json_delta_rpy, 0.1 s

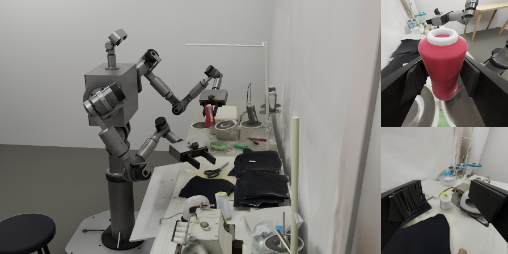R 416 -353 186, 67 -73 -14, -73 -68 3, 72. L 402 155 236, -13 -88 -46, -98 19 -10, 45. Camera 512 -1836 884, -10 93 -34, 99 10 0

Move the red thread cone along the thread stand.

{"left": {"position": {"x": 0.3, "y": -0.4, "z": 6.4}, "grip": 0.00}}
